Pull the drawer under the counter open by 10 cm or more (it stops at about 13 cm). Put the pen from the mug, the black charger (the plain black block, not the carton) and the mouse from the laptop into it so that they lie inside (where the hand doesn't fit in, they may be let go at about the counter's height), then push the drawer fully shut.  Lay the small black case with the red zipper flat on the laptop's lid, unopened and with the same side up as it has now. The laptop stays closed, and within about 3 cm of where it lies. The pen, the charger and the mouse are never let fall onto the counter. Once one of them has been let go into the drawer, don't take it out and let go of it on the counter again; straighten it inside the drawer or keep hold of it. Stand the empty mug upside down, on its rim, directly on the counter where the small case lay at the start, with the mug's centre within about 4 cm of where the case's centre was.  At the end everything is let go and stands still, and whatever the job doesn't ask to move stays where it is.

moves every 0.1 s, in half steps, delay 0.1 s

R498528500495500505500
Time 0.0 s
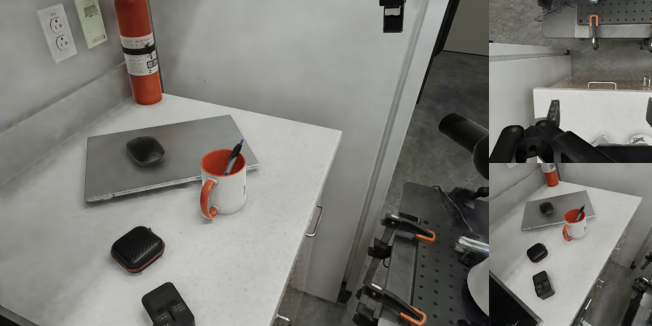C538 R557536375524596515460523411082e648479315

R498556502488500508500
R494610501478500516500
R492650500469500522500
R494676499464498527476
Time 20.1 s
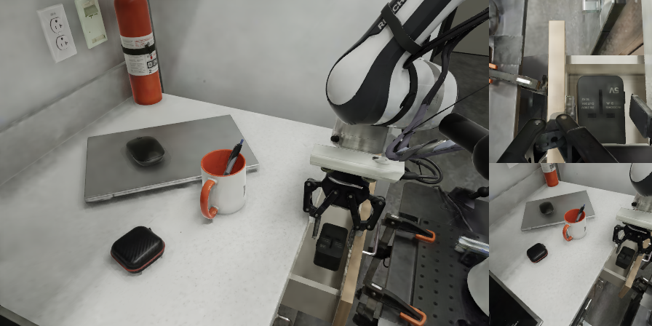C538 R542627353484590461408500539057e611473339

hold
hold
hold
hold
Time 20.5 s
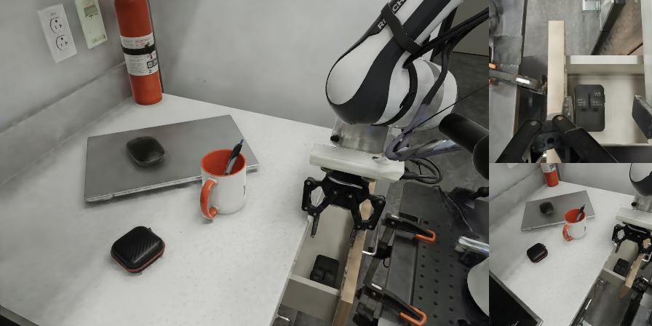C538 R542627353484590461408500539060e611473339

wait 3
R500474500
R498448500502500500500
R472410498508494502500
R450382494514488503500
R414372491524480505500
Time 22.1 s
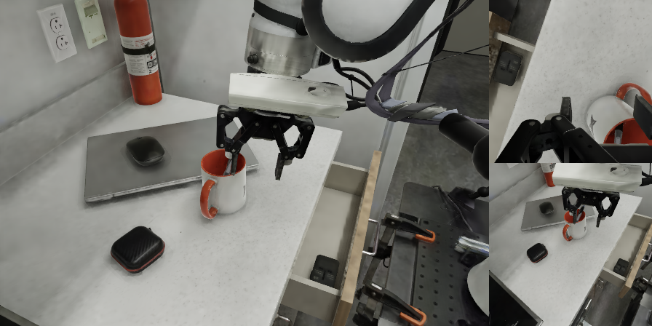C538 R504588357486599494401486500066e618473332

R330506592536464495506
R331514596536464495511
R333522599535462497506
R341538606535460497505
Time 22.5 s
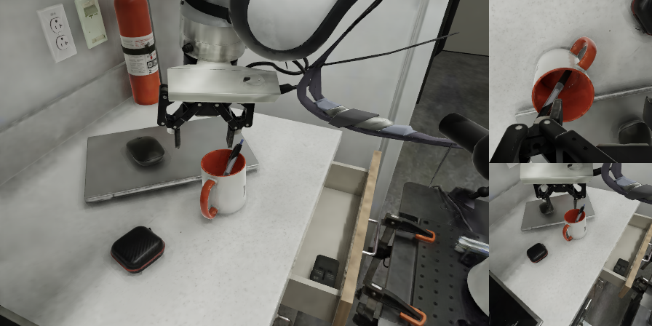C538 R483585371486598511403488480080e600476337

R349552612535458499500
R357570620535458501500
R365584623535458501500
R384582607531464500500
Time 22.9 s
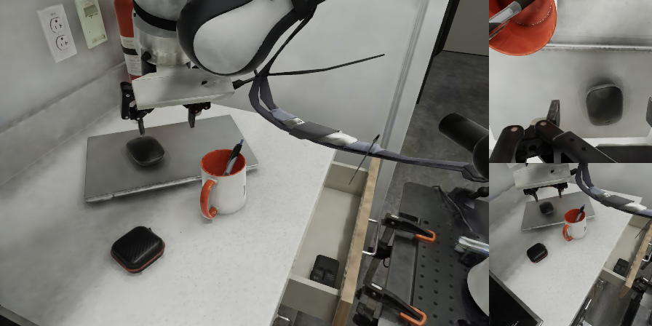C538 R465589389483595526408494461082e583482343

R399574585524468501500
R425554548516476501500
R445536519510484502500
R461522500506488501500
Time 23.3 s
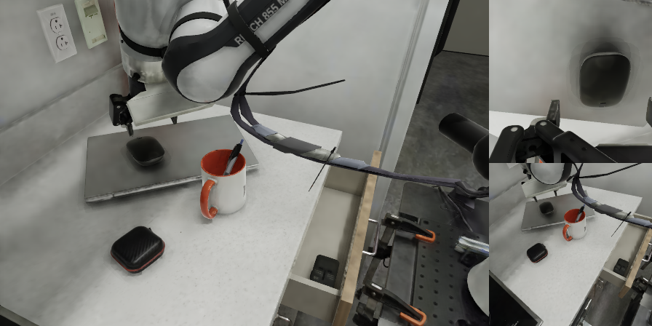C538 R455597403480592535413500451082e572490347

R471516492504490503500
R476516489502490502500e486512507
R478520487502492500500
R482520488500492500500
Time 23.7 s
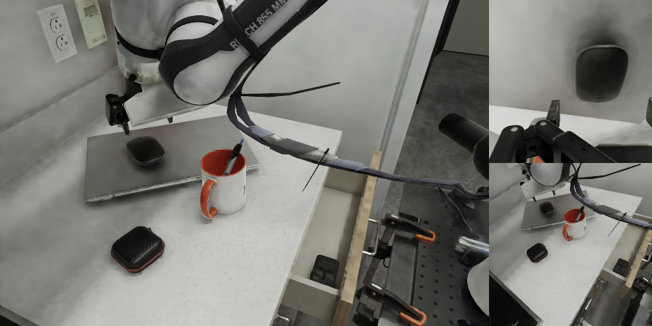C538 R452597403479591536414500449082e570491348

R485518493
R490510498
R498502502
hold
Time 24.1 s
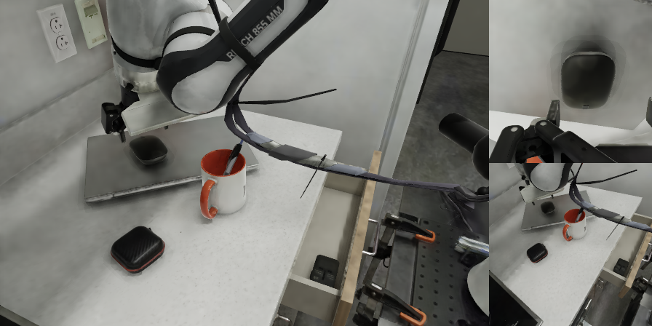C538 R450600402478591536415500447082e569493348

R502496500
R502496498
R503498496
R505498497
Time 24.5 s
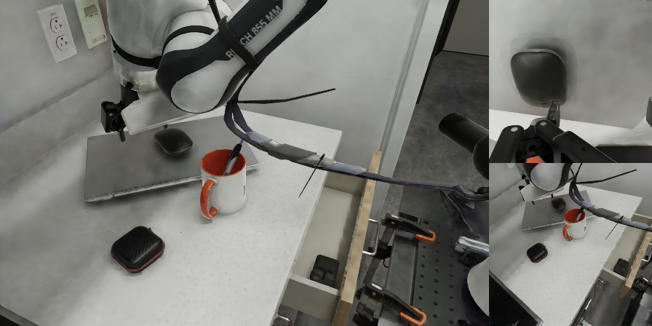C538 R450599402478591535416500446082e569493349

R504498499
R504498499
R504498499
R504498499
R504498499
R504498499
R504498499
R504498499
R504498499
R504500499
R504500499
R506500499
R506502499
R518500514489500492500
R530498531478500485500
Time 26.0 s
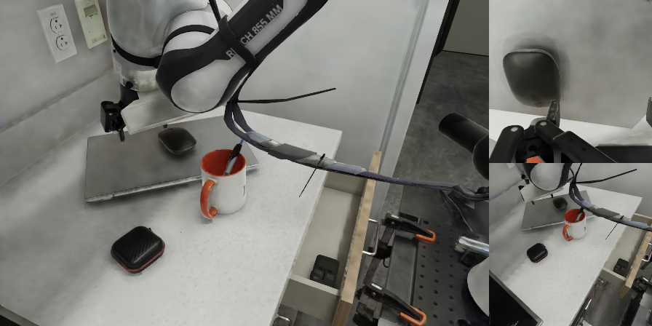C538 R450599402478591535416500446082e569493349

R549494559460498474500
R558486583446496466500
R547486581445496468500
R526492571450496475500
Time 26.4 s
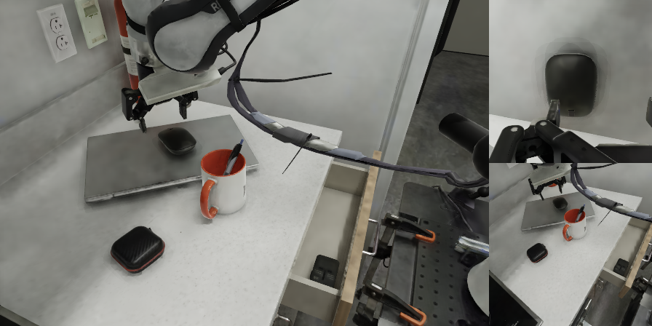C538 R462598411492598518416503446082e571493355

R496508540466496487500
R475520513479498494500
R464524495488498498500
R466518489492498500500
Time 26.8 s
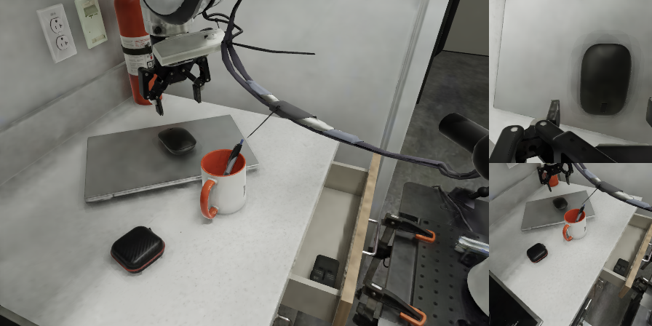C538 R467596419501600503417502445082e570497363

R471512492494500501500
R478508500
R481506502
R485504505
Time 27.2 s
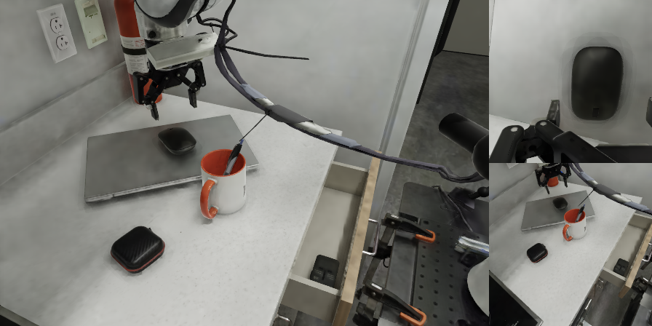C538 R465597417501600501417501445082e568500364

R489500504
R495498503
hold
R504498501
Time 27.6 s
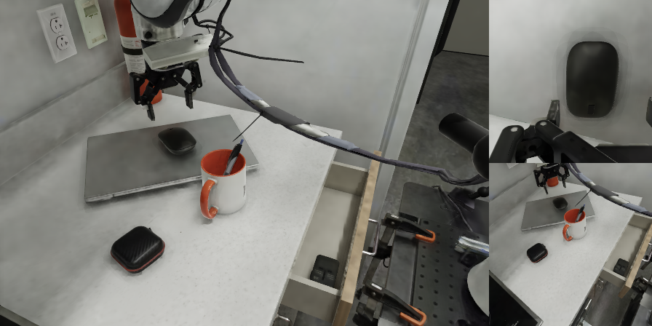C538 R463598418500600500417500445082e567502365

R504498499
R506500499
R504500499
R504498499
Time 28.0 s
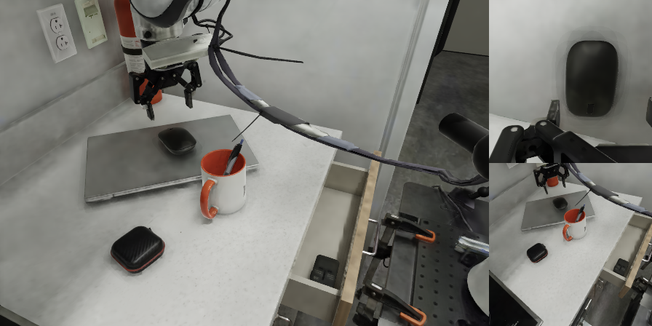C538 R463598418501600500417500445082e567502364

R504498499
R504498499
R504498499
R504498499
R505498497
R505498497
R505498497
R505498497
R504500499
R502500498
hold
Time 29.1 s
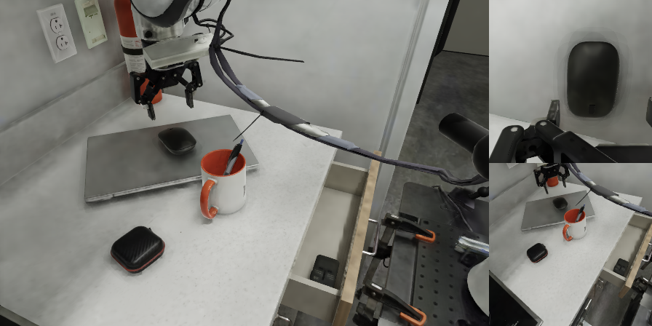C538 R463598418501600500417501445082e567501364

hold
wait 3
R498522502
R498542502500502502500
R496562501500504502500
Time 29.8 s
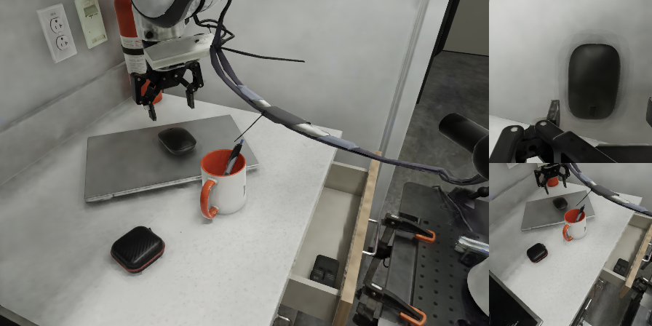C538 R464598417501600500417501445082e567501364

R493574503
R489558506
R487540505
R484520507504504503500
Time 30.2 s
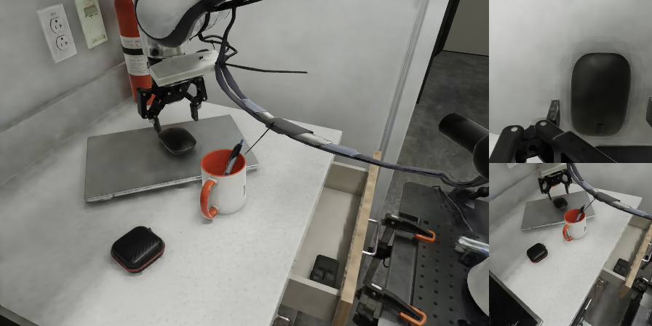C538 R465606416502600499417501445082e566502365

R482510507504504503500
R482522507504504503500
R482538509504504503500
R484552509
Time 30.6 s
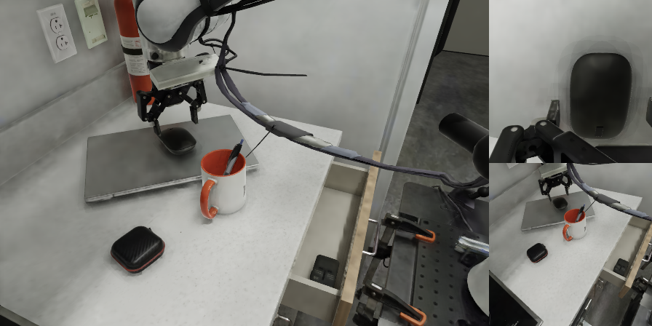C538 R465608416501600499416501445082e566503365

R486560509
R493548505
R498530502
R498516502
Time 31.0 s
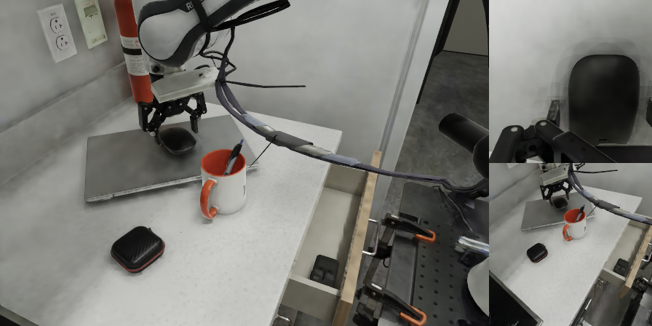C538 R464614417501600499416500446082e564505366

R495506503
R495504503502502500460
R495504503502502500460
R495504503502502500460
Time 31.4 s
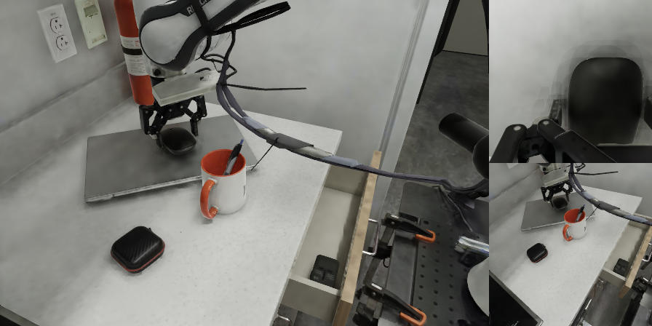C538 R465615416501600499416500446074e564506366

R495502503502502500460
R495504503502502500460
R495504503502502500460
R497504504502500500460
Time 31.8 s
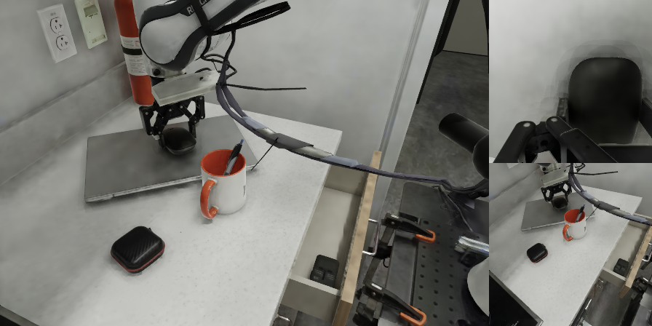C538 R464615417501600499415500447068e564506366

R497504504
R497504504
R498504502
R500504502
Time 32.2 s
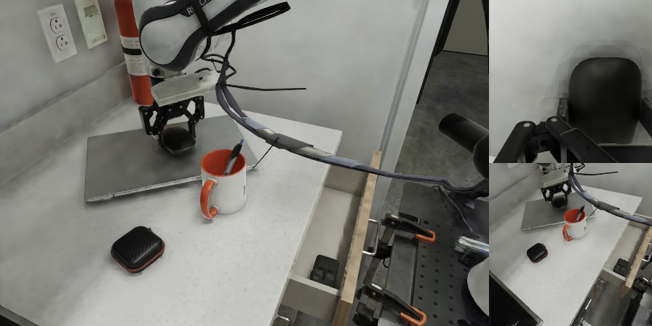C538 R464615417501600500415500447068e564505366

R500504502
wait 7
R504486501
R508470500500502500490
R542448496500512500490
R575426493500522500490
R625418487500532500490
R662416478500540502490
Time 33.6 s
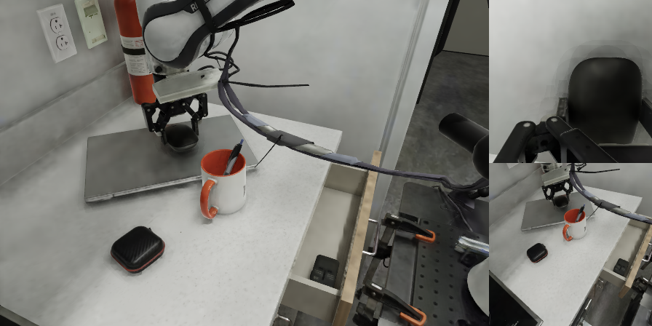C538 R467613418501600501412501452068e567502365

R690434469498546502490
R704450460497548504490
R707474457497548504490
R705490454497550504490
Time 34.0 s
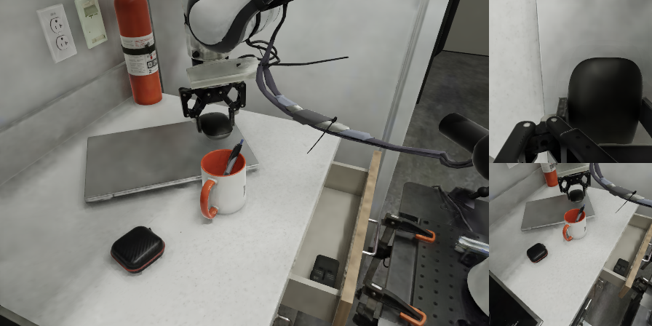C538 R490607419502600502404503472068e580489360

R703500454497550505490
R699504457497550505490
R695500456497550505490
R690496457499550506490
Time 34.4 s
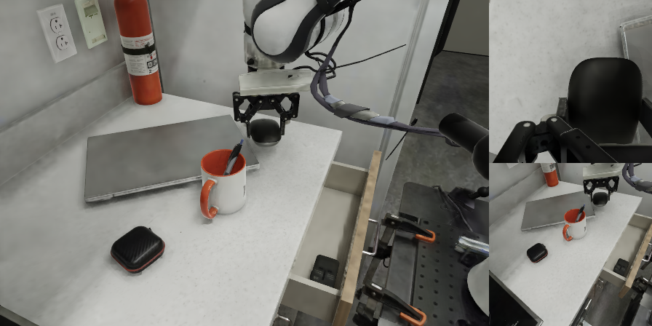C538 R518611417503600501400503497068e594480353

R686488456498550508490
R683482454498550508490
R668480455500546508490
R654482456500544508490
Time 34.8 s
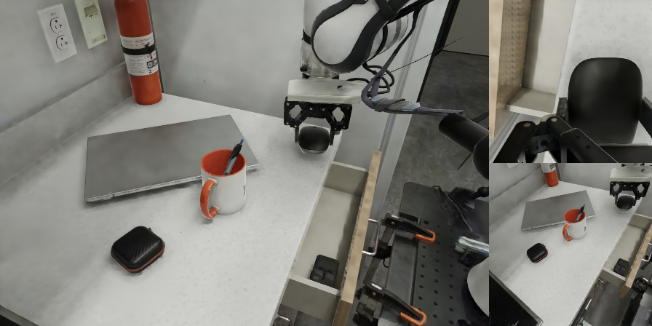C538 R546614414503600499402504522068e607475346

R614502464503532507490
R578520469503522505490
R541530478501512504490
R520534484501506504490
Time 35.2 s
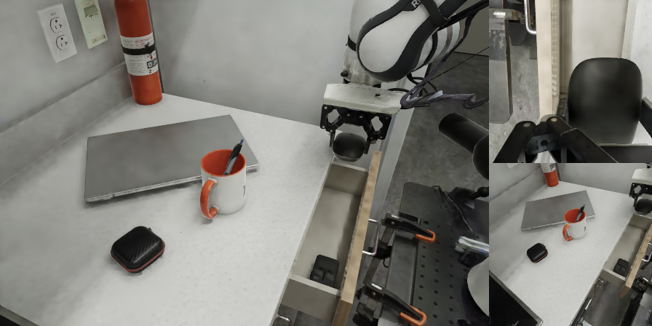C538 R563617410502600499407502537068e615473341

R507520493
R505508497
hold
R502490500
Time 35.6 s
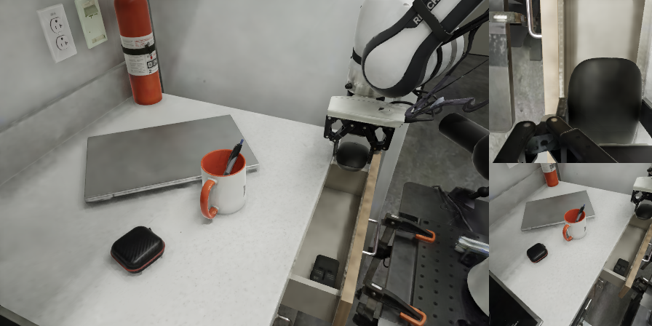C538 R564621409501600500407501538068e614474342

R500488500
R500488500
R500488500
R500488498
R498490498
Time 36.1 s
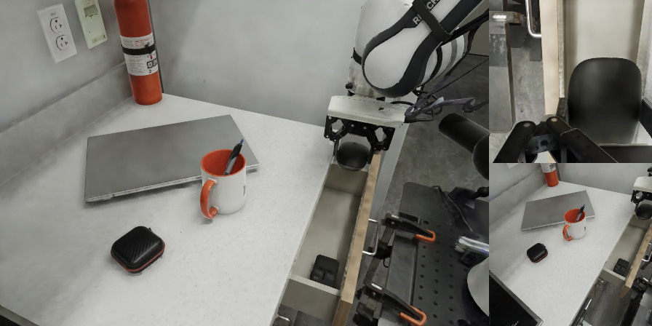C538 R564621409501600500408501539068e614474342

R501492496
R503496495
R504500493
R504502493
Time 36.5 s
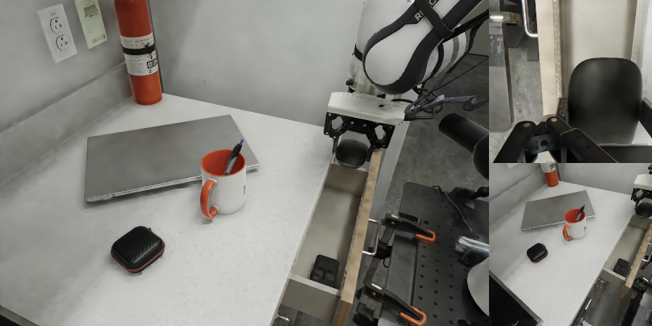C538 R564620409499600501408499540068e615473341

R503502495
hold
hold
hold
